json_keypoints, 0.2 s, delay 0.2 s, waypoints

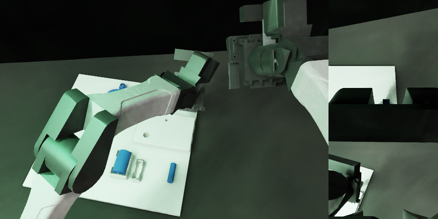R 330 -248 215, 72 1 -69, 0 -100 -2, 70. L 424 -149 41, 69 -23 -69, -31 -95 1, 10. Camera -121 -8 717, 62 -8 -78, -13 -99 0
{"right": {"points": [243.6, -249.9, 298.0, 330.2, -203.6, 215.8, 330.1, -293.4, 214.1]}, "left": {"points": [340.9, -121.4, 122.8, 419.3, -162.9, 40.7, 428.4, -134.8, 40.4]}}

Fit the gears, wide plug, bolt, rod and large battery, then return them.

{"right": {"points": [243.8, -249.4, 298.1, 330.8, -203.7, 216.0, 330.0, -293.1, 214.1]}, "left": {"points": [342.2, -120.8, 114.1, 421.8, -157.6, 31.6, 428.1, -138.6, 31.5]}}
